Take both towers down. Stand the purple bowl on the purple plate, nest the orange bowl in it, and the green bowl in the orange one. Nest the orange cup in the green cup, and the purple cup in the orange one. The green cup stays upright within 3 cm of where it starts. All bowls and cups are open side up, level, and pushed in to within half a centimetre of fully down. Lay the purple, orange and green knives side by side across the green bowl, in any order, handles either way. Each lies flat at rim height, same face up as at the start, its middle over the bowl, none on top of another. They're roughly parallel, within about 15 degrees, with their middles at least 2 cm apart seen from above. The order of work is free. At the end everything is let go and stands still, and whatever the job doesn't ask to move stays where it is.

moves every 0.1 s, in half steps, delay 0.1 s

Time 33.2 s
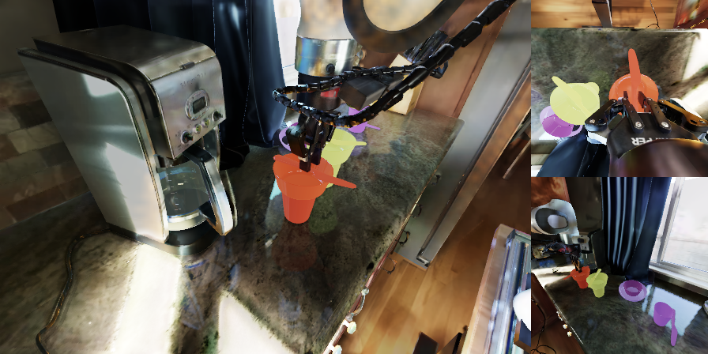C537 R521572356500600500433500426024e621459309

R500502500500498500481
R505482509500494500491
R508460520500492500500
R519454546500480500500
R531452569499470498500
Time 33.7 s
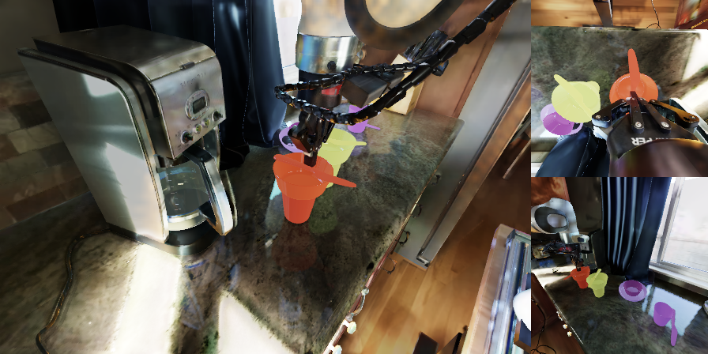C537 R522570357499600501436500424000e622459309

R532460571497470499500
R533470577496466497500
R532476580496462497500
R527480569496466497500
R527482574497466499500
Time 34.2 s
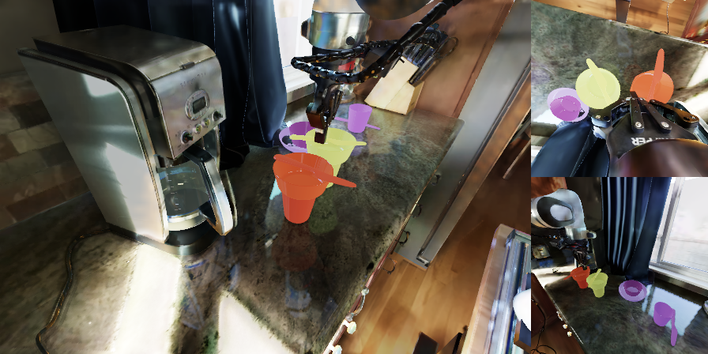C537 R529565371499600501452501412000e624458309

R526486572497466499500
R523490571496466497500
R514492554496474497500
R509500547496478497500
R505504540496480497500
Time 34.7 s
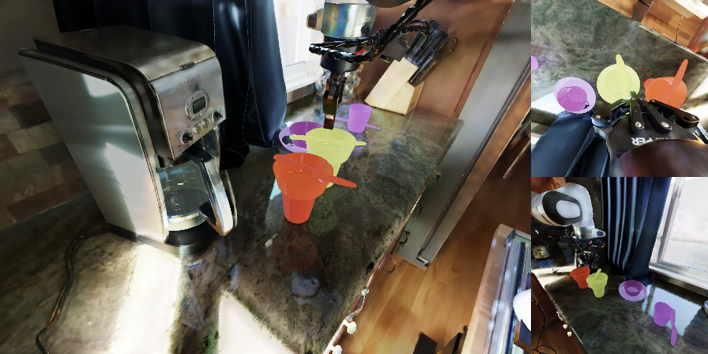C537 R534563382499600501467501405000e625458311

R505506540498482496500
R504506538498484496500
R500504536496486497500
R499504534497486499500
R499502532497488499500
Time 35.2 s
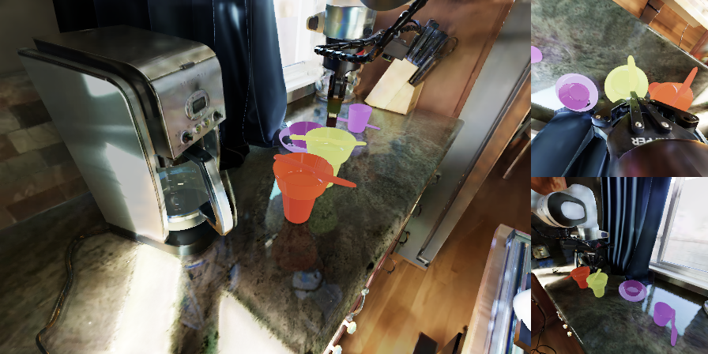C537 R536565386500600501476501403000e624459313

R499502532497488499500
R498502530497488499500
R496502527497490499500
R493502522497494499500
R493500517
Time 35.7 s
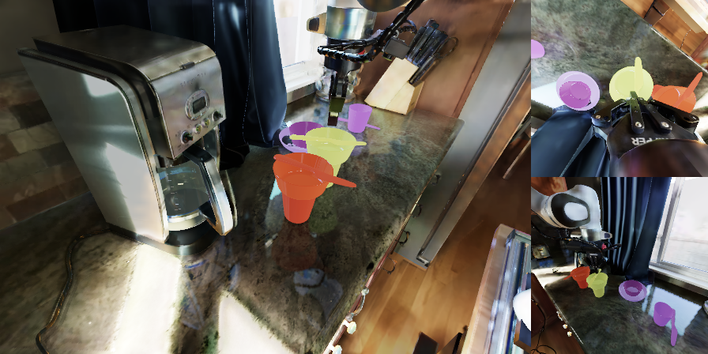C537 R537565388500600501480501402000e623459314

R492498515
R492498515
R492498515
R494500514
R496500509
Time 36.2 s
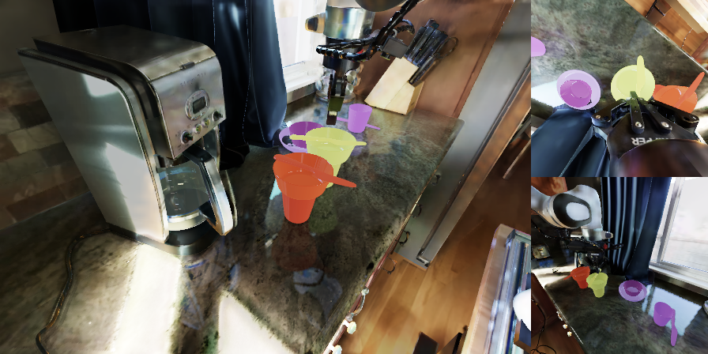C537 R537565390500600501481501402000e622459315

hold
hold
R500498496
R502498495
R502498495
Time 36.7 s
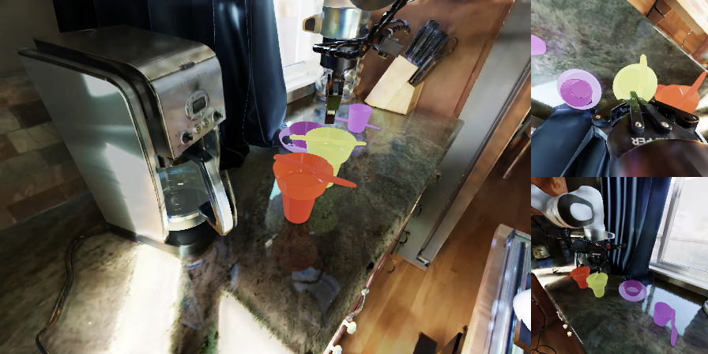C537 R536565391500600500482500402000e621459316

R500498496
R500498496
R500498496
R500498496
R500498496
R500498496
R500498496
R500498496
R500498496
R500500496
R502500495
R503502496
R503502496
R503502496
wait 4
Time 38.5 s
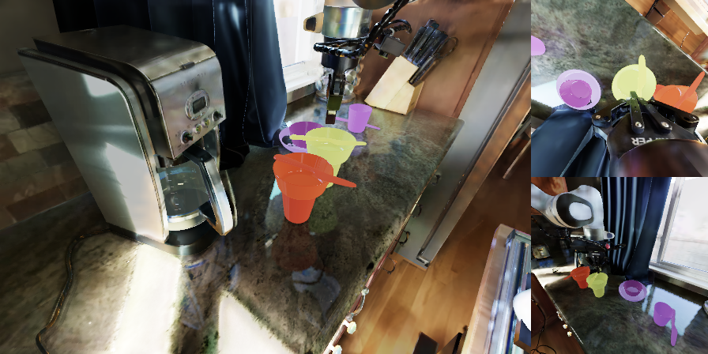C537 R536565390500600499481500402000e621459316

hold
hold
R490500480501508502532
R479500459501514502532
R469500435502524499530
R463498420502530499520
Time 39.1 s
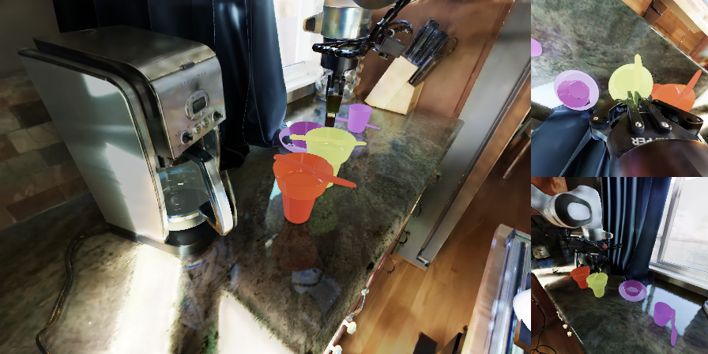C537 R534565386500600499477499403021e622459314

R471498434503526501511
R472498433503528501500
R472498433503530501500
R477498447503526501500
R474498441503526501500
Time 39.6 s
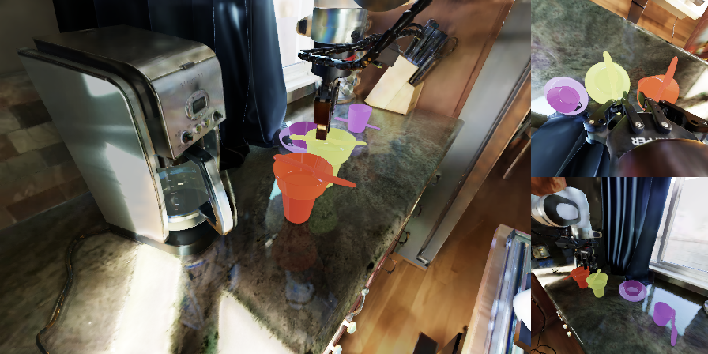C537 R529565373501600499464500407032e623459311

R473498444501526502500
R474500446501526502500
R481500463501520502500
R484500468503518501500
R485500474503518501500
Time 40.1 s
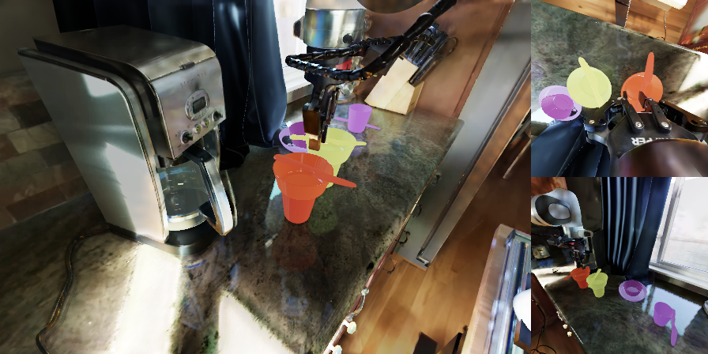C537 R525564363501600499453500412032e624458308

R485500474501516502500
R485500476501514502500
R487500480501512502500
R489500483501512502500
R489500483503512501500
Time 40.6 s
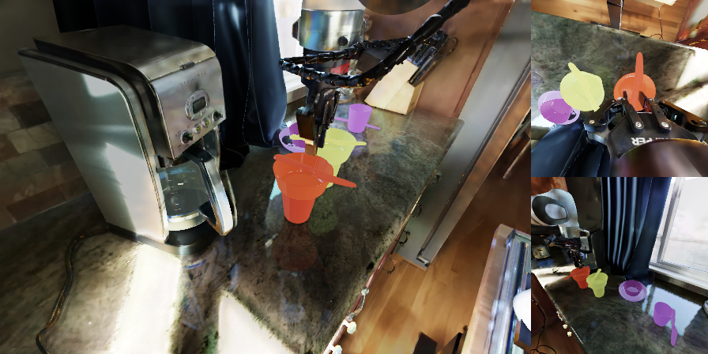C537 R523564358501600499447500415032e624458308

R487500484503512501500
R488500486503510501500
R491500491501508502500
R495500498501506502500
R496500502
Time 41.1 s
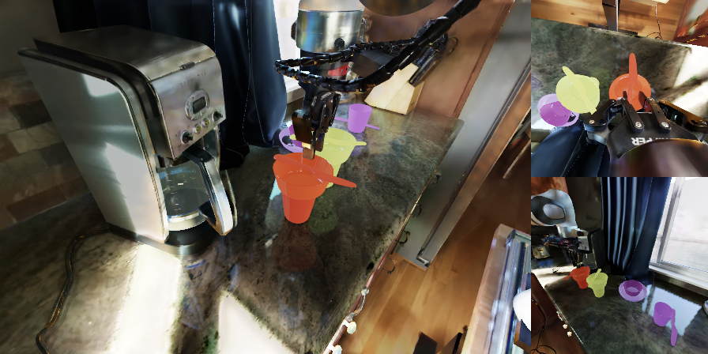C537 R521564355501600499444500417032e624458307

R496500502
R496500502
R496500502
R496500502
hold
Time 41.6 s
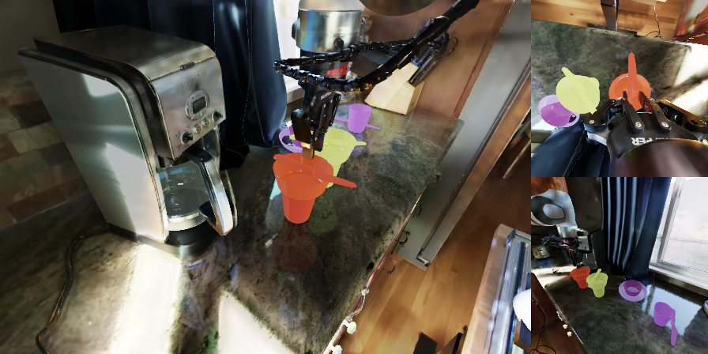C537 R521564355500600499442500418032e624458307

hold
hold
hold
R498514501
R498526501
R498532501500502500500
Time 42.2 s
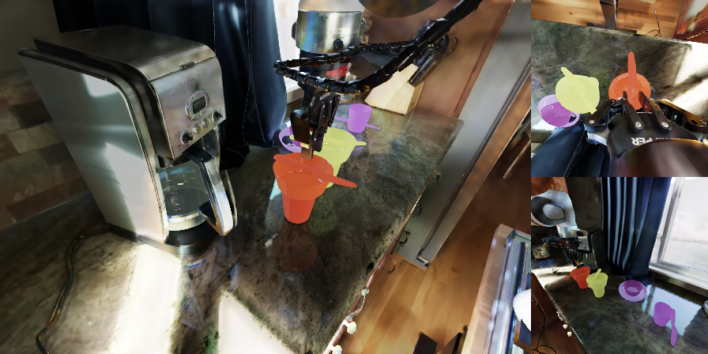C537 R521565355500600500442500419032e624458307

R498534501
R496534502
R495532503
R493530504
R493528504
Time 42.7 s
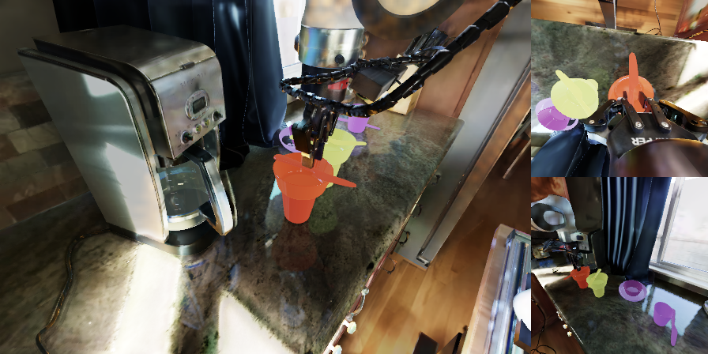C537 R522570354499600500441499419032e623458307

R491528505
R491524505
R493520504
R493514504
R493510504
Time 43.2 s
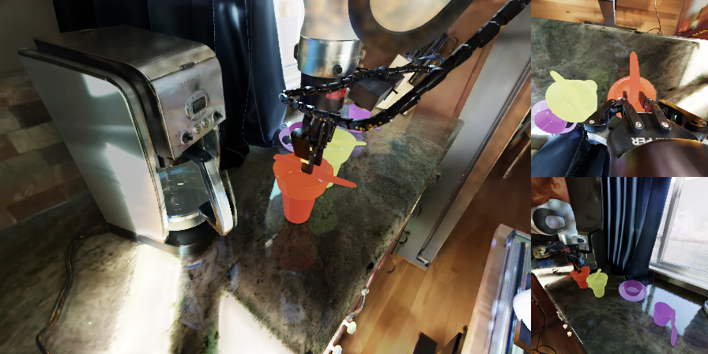C537 R522572354499600500441499419032e622459308

R493508504
R493508504
R493508504
R494506505
R494502505
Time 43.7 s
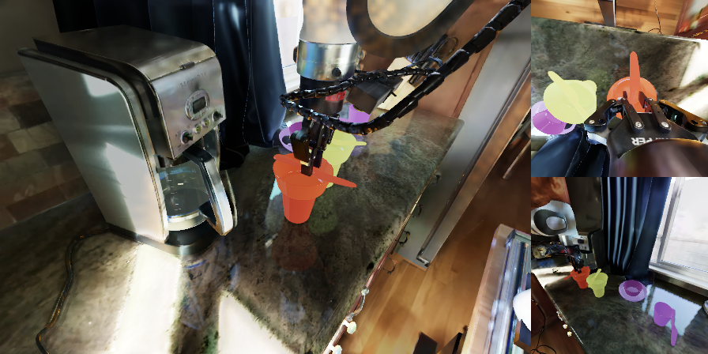C537 R521574354499600499441499419032e621459309

R494498505
R496496505
R497496504
hold
hold
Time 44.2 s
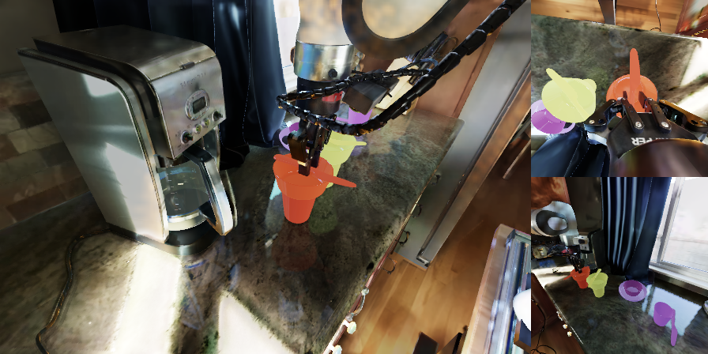C537 R520574355499600500441499419032e620459309

hold
R504500498
R504500498
R504500498
R504500500
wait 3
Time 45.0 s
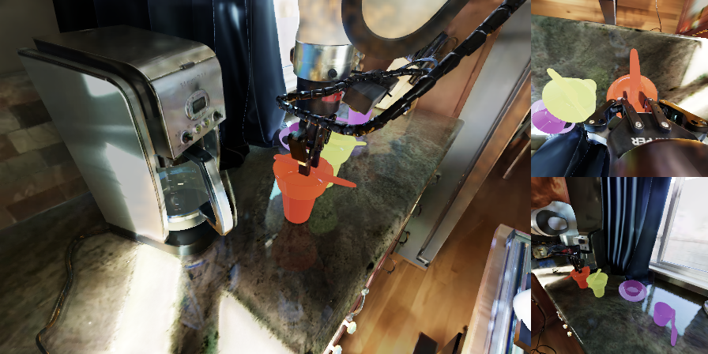C537 R521574355500600500441500419032e620459310

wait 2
R501498502500500500468
R501498502500500500468
R501498502500500500470
R501498502500500500480
R502478504500498500484
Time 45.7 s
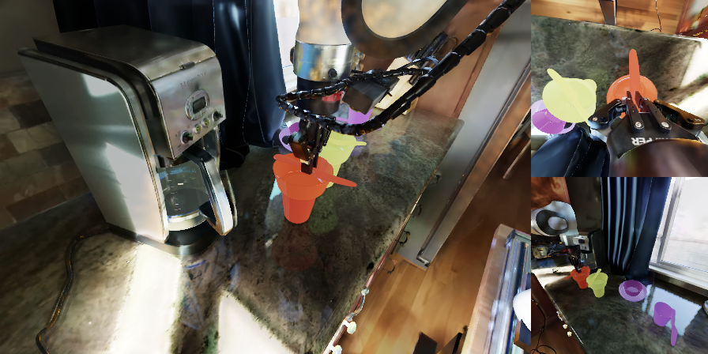C537 R521574355500600500441500419016e620459309

R504458507500498500484
R515450533500488500485
R527448556501478502490
R526464552501480502490
R531476560501476502490
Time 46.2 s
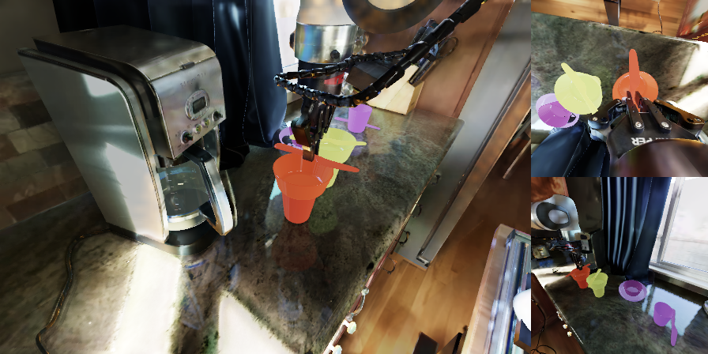C537 R522568360501600500445500417015e622459309

R534486566500472500490
R526490552500476500490
R528492560500474500490
R529494566498470501490
R522498552498476501490
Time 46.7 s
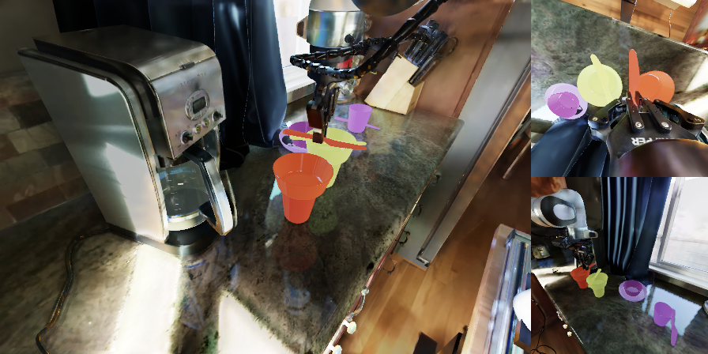C537 R528565371501600500456501410015e623459310

R522500556498476501490
R519504555498476501490
R517504554498474501490
R510504542498480501490
R508504537498482501490
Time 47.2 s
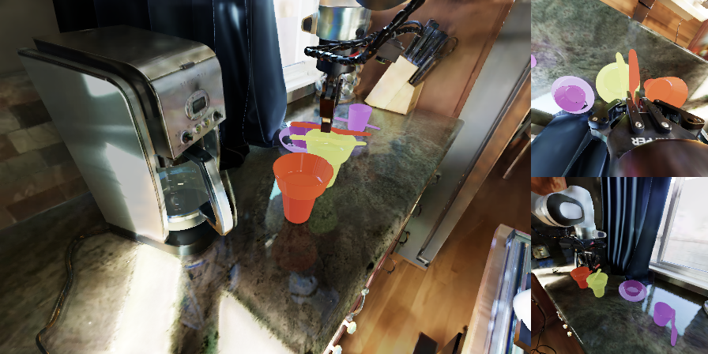C537 R533565381500600500468500405015e623459312

R507504530500484500490
R506504529500486500490
R507504526500486500490
R504504525498488501490
R506504524498488501490
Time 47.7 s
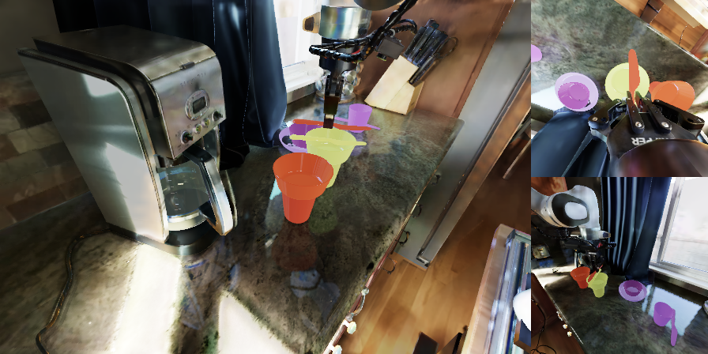C537 R535565387501600500475501403015e622459314

R503504523498488501490
R505504522498488501490
R502504517498490501490
R499504512499492503490
R497504508499494503490
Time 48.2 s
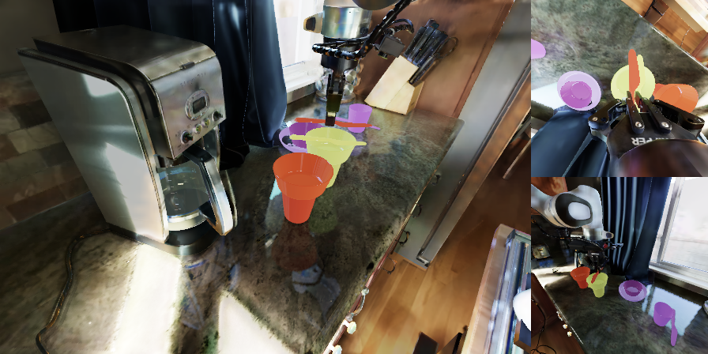C537 R536565390501600500479500402015e621459315

R496502505
R496502505
R496502505
R496502505
R495502503
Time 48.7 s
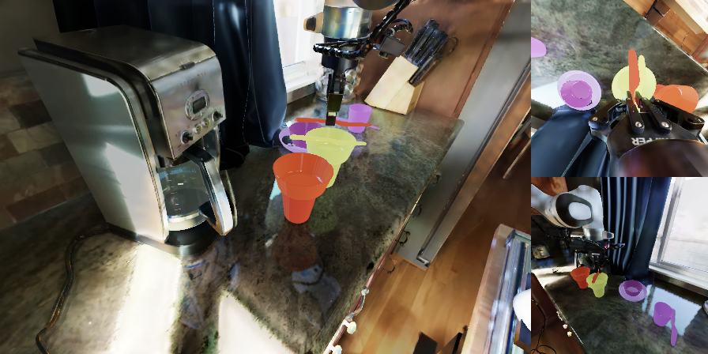C537 R536565390501600500480500402015e621459316

R494502501
R493502499
R493502499
R495500498
R496500497
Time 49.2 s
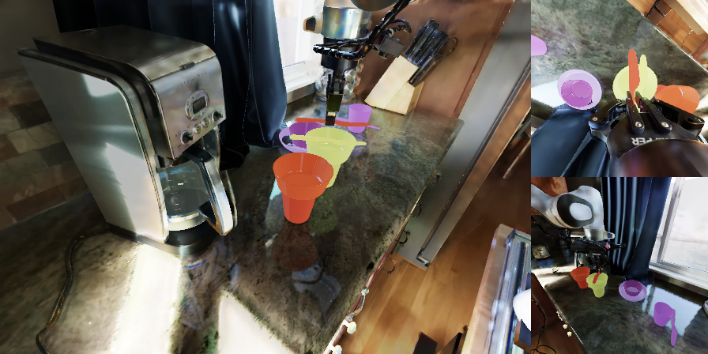C537 R536565391500600500481500402015e621459316

R496500497
hold
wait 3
R501510497500504500490
R503516496500506500490
R504520495500508500490
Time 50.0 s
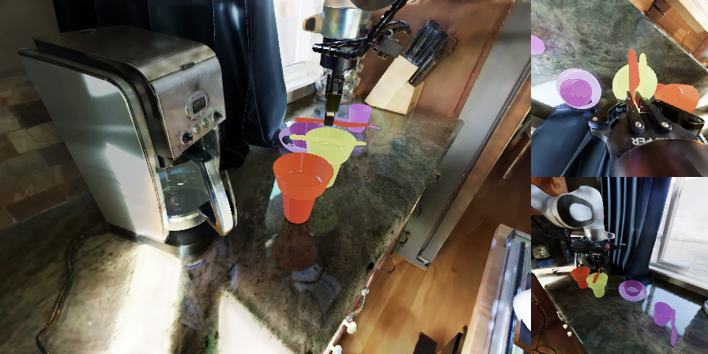C537 R535566391499600500481500402015e621460316

R504524495501508497490
R506524495501506497490
R506524495
R506524495
R506518495
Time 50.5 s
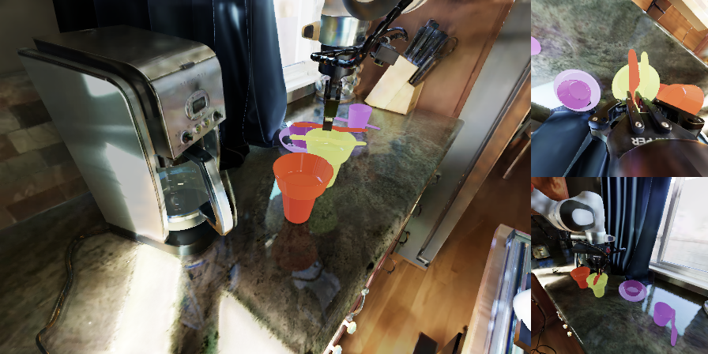C537 R535569391500600499480499402015e619460317

R506512495
R506508495
R506506495
R506504495
R506502495
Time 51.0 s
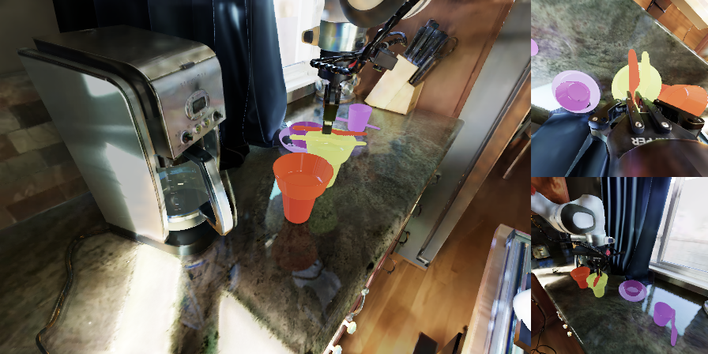C537 R535571391500600499479499402015e619460318

R505498497
R506496499
R504494500
R504494500
R504496500
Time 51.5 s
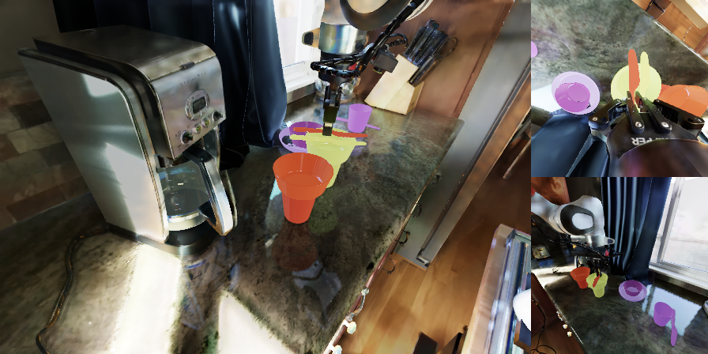C537 R536571390500600499478499403015e619460318

R504498498
hold
hold
hold
hold
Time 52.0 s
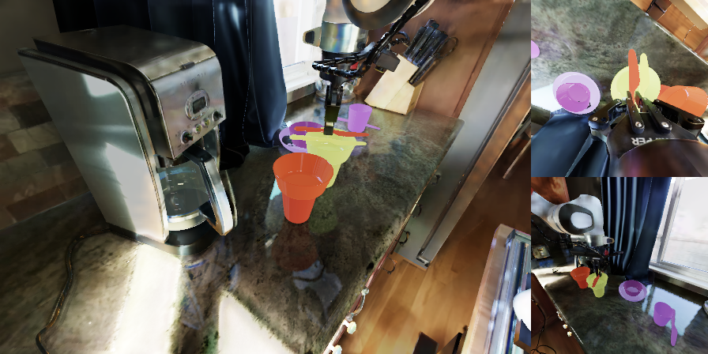C537 R536571390500600500478500402015e620460317

hold
R499500503500500500517
R499500503500500500517
R499500503500500500517
R499498503500500500509
R495478494
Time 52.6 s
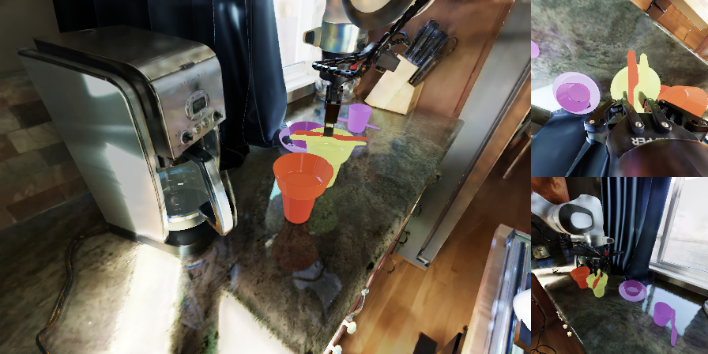C537 R536571390500600500478500402032e620460317

R493458486
R479458459504504500500
R469464435505506497500
R472476431504506495500
R473490422506506495500
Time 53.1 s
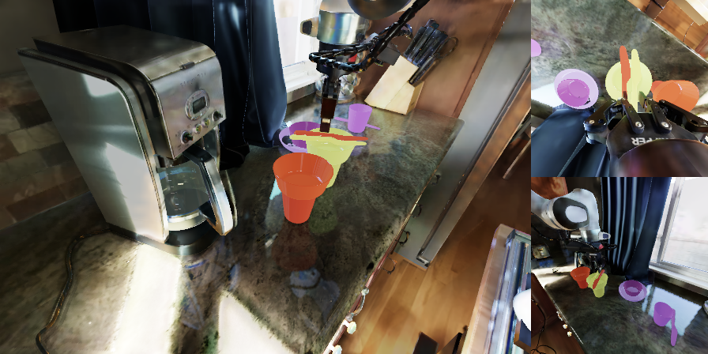C537 R531566384499600504476503403032e621459314

R474496419508508494500
R480498431506508495500
R479498428508508494500
R475500425511510495500
R480500434509508495500
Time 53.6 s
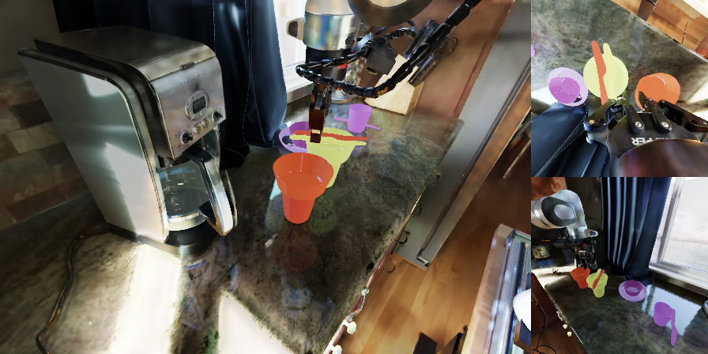C537 R525565372502600509472509404032e622459310

R477500429511508495500
R473500426511510495500
R479500437509510495500
R477502433508508494500
R479502437508508494500
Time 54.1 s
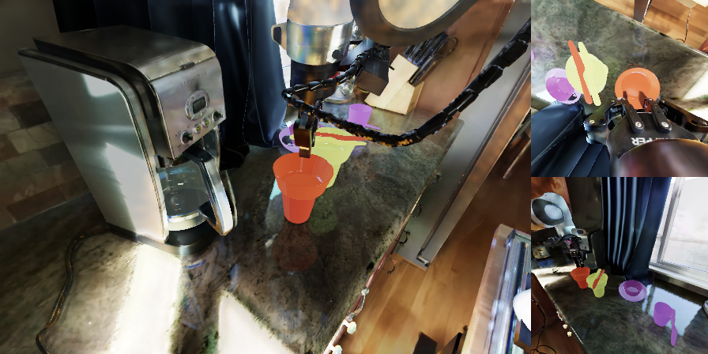C537 R519565358504599516467516407032e622459307

R478502439507508492500
R484502456504506494500
R484502463502506495500
R484502472502504495500
R482504473501504493500
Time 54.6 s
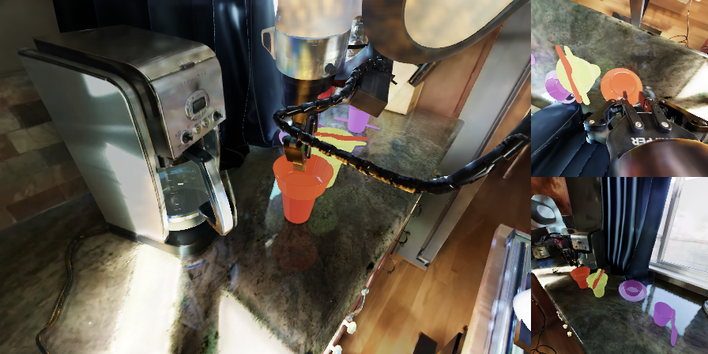C537 R516566348505598521464521409032e621459306

R482504473501504493500
R481504476499504494500
R481504481499504494500
R482502482499502494500
R484502481499502494500
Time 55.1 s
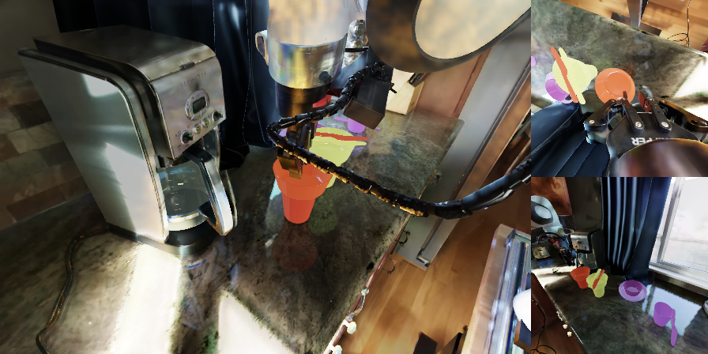C537 R514566344506597523463523410032e620459306

R484502481499502494500
R486502487498502492500
R489502492496502493500
R491502496496502493500
R492502497497502495500
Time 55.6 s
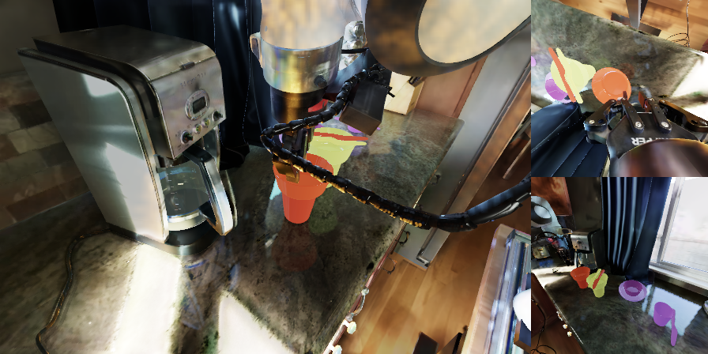C537 R513566341507597524462524411032e619459306

R493502499497500495500
R493502499497500495500
R493502499
R493502499
R496502500
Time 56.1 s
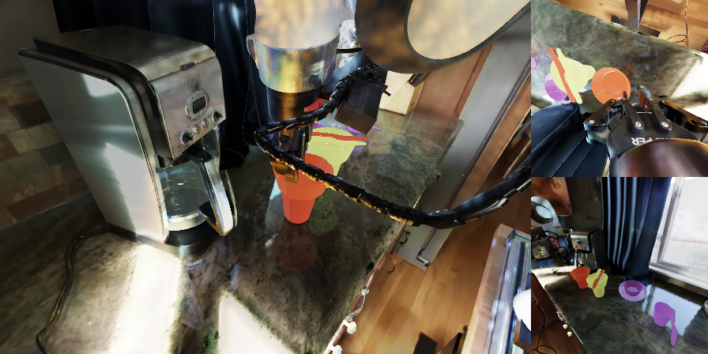C537 R512566341509597523462524411032e617459307

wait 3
R503498501
R503498501
R503498501
R503498501
R503498501
